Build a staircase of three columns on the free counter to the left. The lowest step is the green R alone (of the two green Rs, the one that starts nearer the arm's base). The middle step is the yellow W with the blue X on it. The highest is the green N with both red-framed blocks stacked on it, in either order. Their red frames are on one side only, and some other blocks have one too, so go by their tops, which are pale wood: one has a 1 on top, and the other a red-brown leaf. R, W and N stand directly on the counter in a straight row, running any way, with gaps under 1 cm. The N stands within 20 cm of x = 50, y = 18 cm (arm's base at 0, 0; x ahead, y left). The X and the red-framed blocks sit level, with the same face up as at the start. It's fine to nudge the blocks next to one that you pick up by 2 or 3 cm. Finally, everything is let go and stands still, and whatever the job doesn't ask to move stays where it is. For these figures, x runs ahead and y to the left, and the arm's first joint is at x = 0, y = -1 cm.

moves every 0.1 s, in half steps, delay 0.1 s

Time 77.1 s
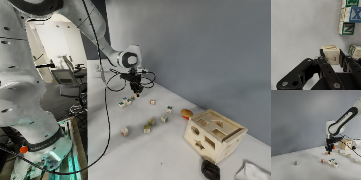C527 R497593412499600497437501578030e425465344

R435512526505506498490
R453522514507504499490
R467528508507504499490
R474534503507504499490
R479532503505502498490
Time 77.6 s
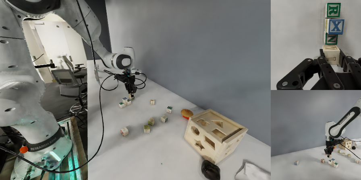C527 R489596415499600498438501579030e423464344

R481530506505502498490
R487524509505502498490
R491518509
R495514509
R498510508
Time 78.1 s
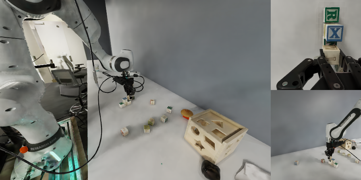C527 R486599414499600498439501579030e423465344

R498510508
R498510508
R496510507
R497506505
R498504504
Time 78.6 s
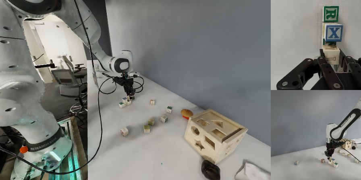C527 R486600415500600500439500579030e423465344

R496500498
R493500492
R493500492
R492498489
R490496488
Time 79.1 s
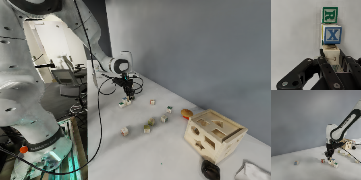C527 R485601415500600500439500579030e423465345

R494496490
R494498490
R494498490
R494498490
R494498490
R494498490
